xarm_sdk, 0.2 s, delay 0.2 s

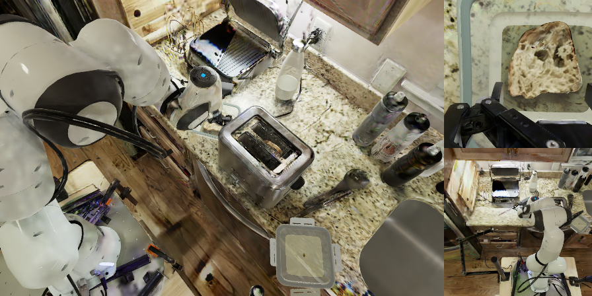R 547 82 31, 16 12 -98, 53 -85 -2, 88. Camera 196 -345 872, 32 35 -88, 73 -68 0
arm.set_servo_cartesian([546.6, 82.2, 31.4, -179.0, -11.8, 32.0])
arm.set_gripper_position(849)

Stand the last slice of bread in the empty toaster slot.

arm.set_servo_cartesian([549.3, 83.5, 30.4, -178.6, -11.9, 32.1])
arm.set_gripper_position(847)
